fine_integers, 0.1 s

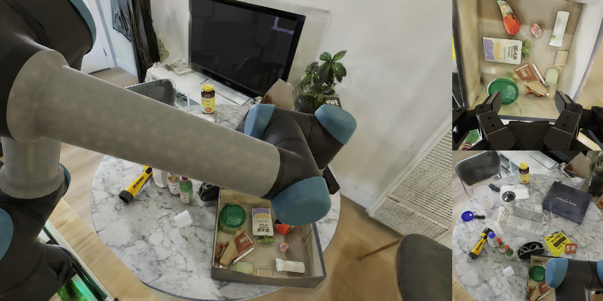R 474 -396 221, -14 16 -98, -75 -66 0, 71. Camera 122 -470 729, 60 41 -68, 60 -80 4
47437,-39635,22088,-27684,12572,3043,7132

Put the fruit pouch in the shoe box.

47567,-39643,24226,-27723,12591,2954,8490
